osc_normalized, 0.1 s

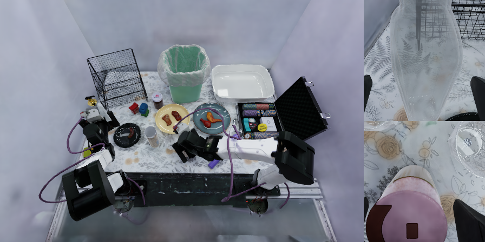R 171 12 68, 47 39 -79, 65 -76 1, 80. L 315 435 135, 93 34 -14, 34 -94 1, 92. Camera -119 25 848, 50 1 -87, 0 -100 -2

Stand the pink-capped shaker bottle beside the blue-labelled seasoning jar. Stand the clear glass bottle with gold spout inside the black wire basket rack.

[-0.004, 0.003, 0.003, 0.000, 0.000, 0.000, -0.73, 0.002, -0.002, -0.001, 0.002, 0.000, -0.003, -1.00]
